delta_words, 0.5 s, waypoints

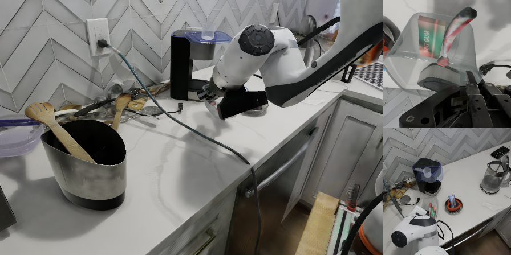R 80 354 755, -16 71 68, -90 17 -40, 4. Camera 455, 3 52 85, 100 -5 0

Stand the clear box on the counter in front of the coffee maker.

R right 3 down 14 near 52 cw 2 close 4
